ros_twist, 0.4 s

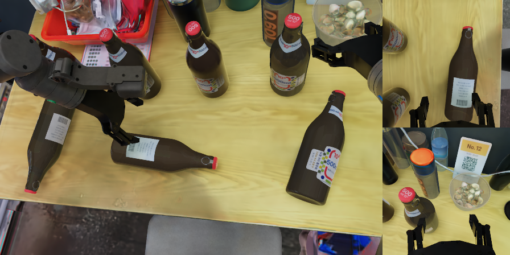R 462 -325 220, 78 22 -59, 27 -96 0, 72. L 353 48 147, -3 -36 -93, -100 -4 4, 72. Camera 149 -209 704, 31 24 -92, 6 -97 -23

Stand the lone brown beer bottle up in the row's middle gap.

right_twist: {linear: {x: 0.000, y: 0.000, z: 0.000}, angular: {x: 0.00, y: 0.00, z: 0.00}}
right_gripper: {position: 0.072}
left_twist: {linear: {x: -0.094, y: -0.143, z: -0.101}, angular: {x: 0.22, y: 0.01, z: -0.37}}
left_gripper: {position: 0.072}
